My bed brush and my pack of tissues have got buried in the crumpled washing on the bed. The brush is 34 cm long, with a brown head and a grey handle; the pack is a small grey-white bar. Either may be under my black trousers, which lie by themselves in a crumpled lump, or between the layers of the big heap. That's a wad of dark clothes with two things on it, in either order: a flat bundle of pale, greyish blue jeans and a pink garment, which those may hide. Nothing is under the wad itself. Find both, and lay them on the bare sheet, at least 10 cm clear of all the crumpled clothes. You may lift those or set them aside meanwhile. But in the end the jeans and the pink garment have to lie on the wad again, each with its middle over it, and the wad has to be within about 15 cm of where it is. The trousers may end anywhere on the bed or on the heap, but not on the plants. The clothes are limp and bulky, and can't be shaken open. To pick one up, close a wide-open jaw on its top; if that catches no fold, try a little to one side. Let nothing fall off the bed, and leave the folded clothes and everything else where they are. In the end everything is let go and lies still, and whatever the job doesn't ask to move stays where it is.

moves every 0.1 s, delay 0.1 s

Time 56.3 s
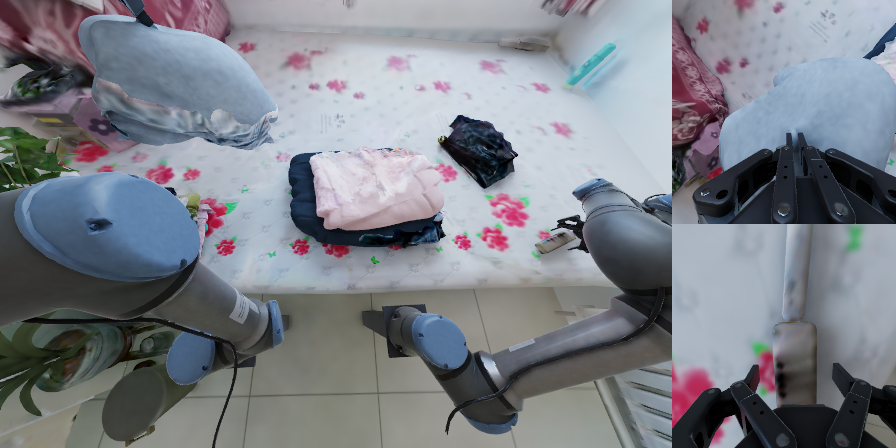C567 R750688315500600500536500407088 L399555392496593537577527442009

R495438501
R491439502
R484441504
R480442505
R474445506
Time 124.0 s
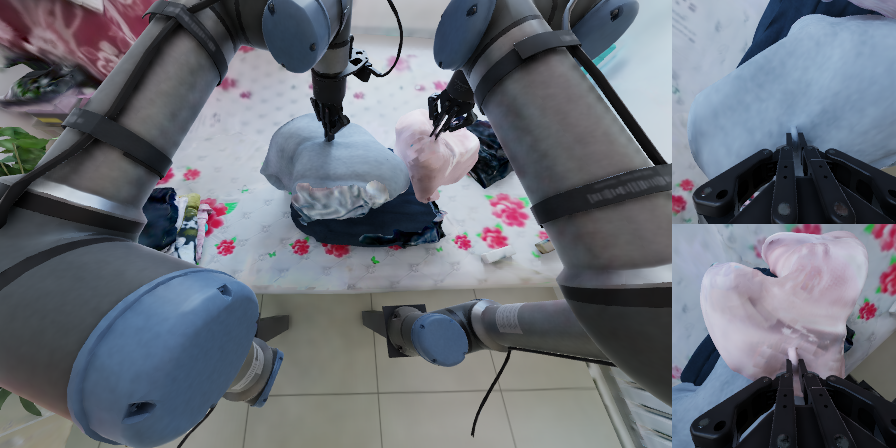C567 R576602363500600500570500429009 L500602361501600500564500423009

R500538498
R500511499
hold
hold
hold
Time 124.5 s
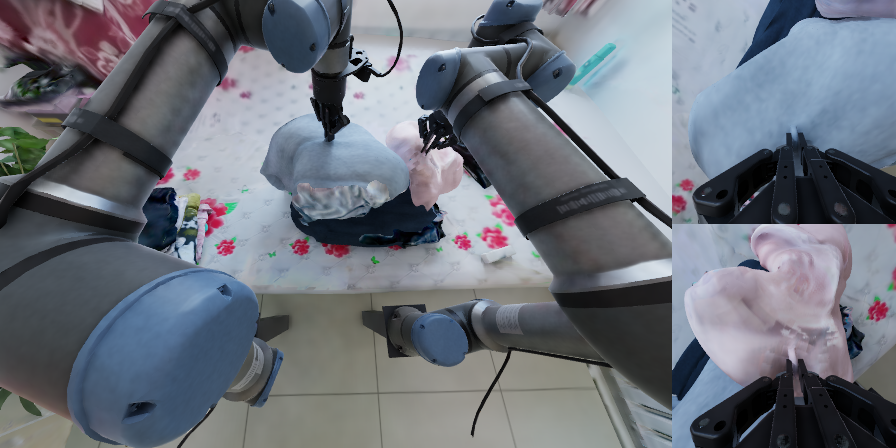C567 R577614362500600500570500429009 L500602361501600500564500423009

hold
hold
hold
hold
hold
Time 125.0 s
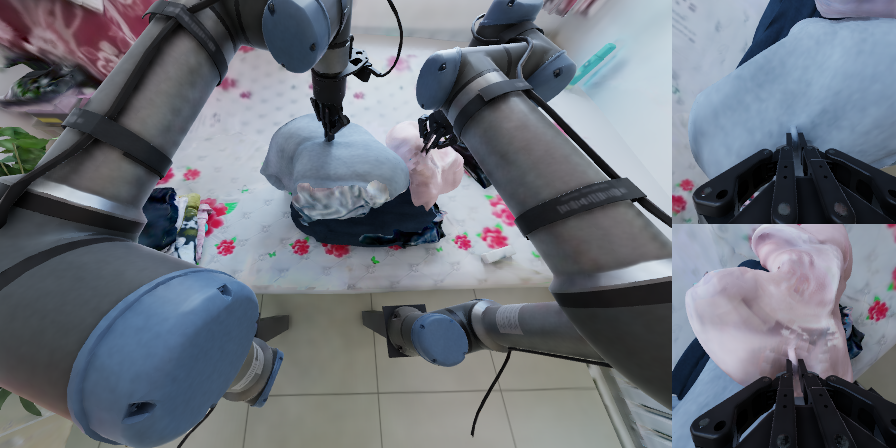C567 R577614362500600500570500429009 L500602361501600500564500423009

R501495498500502501492 L500497500
R502489497500505501492 L500495500
R503484496500507500492 L500492500
R503483496500507500492 L500493500
R503483496500507500492 L500493500500499501491
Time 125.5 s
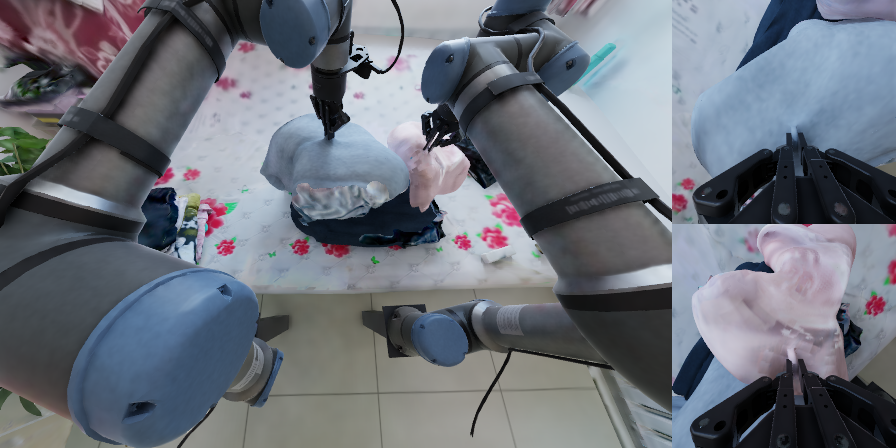C567 R577610361500600500565500424009 L500599361501600500564500423009

R502483496500507500492 L500493501
R502488497500506500492 L500495501
R504476494500511500492 L500480500500498500491
R505463490500516500492 L499464499500497500491
R505467492500514500492 L499463499501497499491
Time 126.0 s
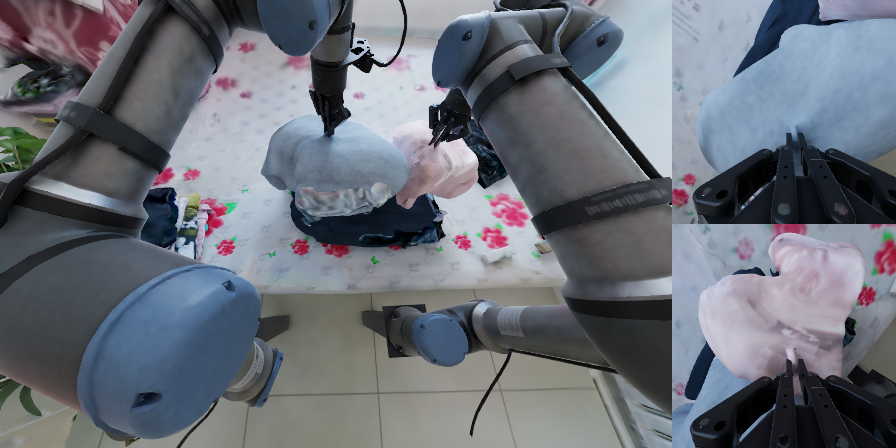C567 R578600359500600499552500415009 L500592360500600500566500425009

R503486496500506500492 L499479500
L500491500
L500489500500499500491
L500491500
L500492500
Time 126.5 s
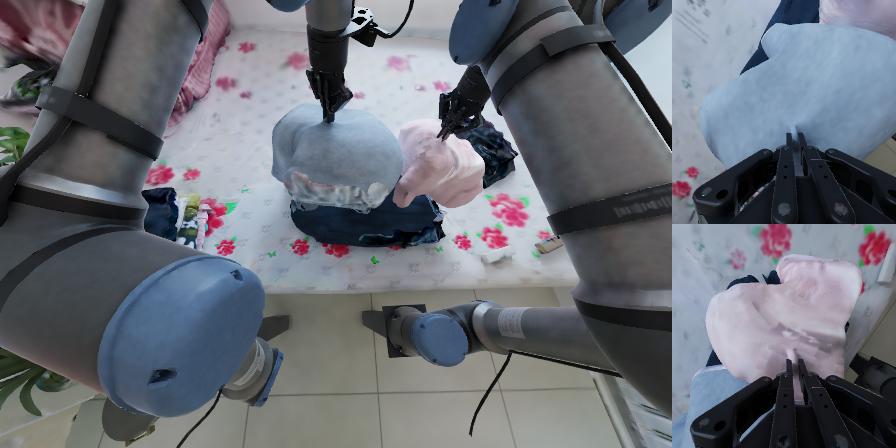C567 R579596358499600499548500412009 L500585360500600500567500426009

L500493500
L500493500501499500491
L500494500
L499495501
L500494500
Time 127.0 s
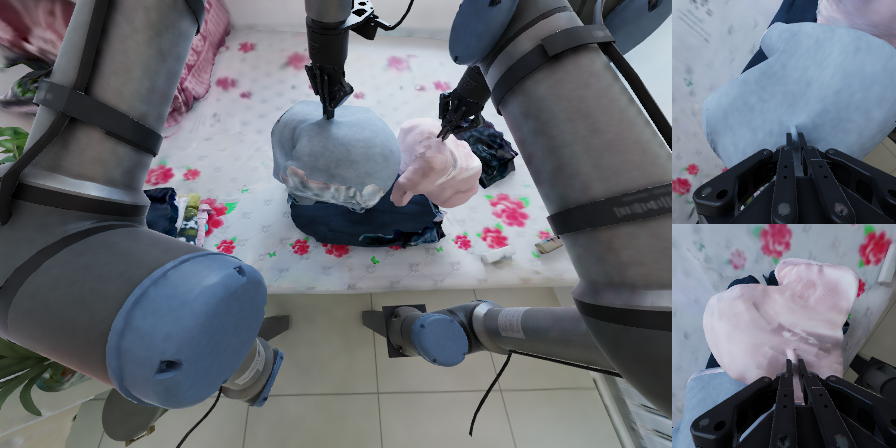C567 R579596358499600499548500412009 L499583360500600501568500427009

L500494500
L500496500
L500496501
L500497501
L500496501
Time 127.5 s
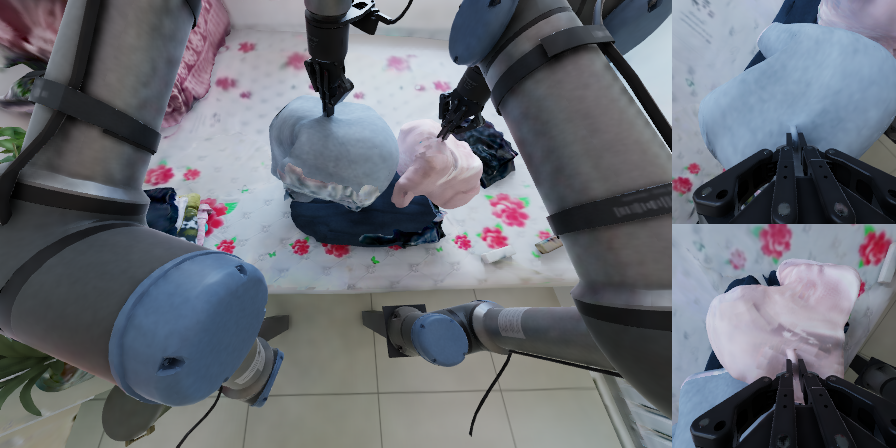C567 R579596358499600499548500412009 L499581360500600501568500427009

L500496500500499500491
L500496500
L500497500
L500497501
L500497501
